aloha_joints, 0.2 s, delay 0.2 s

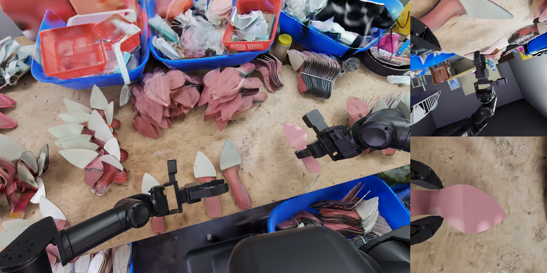R joints 36 -107 -16 -119 -115 44 -25, 364 -365 71, 24 3 -97, 29 -96 4, 49. L joints 112 121 68 -114 113 5 -37, 291 -18 140, 0 -100 -1, -39 -1 92, 74. Camera 159 80 856, 41 -9 -91, -22 -97 -1
[1.961, 2.117, 1.192, -1.990, 1.974, 0.085, -0.641, 0.78, 0.631, -1.866, -0.279, -2.075, -2.012, 0.763, -0.429, 0.52]

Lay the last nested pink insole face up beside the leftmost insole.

[1.961, 2.117, 1.193, -1.990, 1.973, 0.082, -0.642, 0.78, 0.592, -1.808, -0.287, -2.070, -1.981, 0.800, -0.257, 0.32]
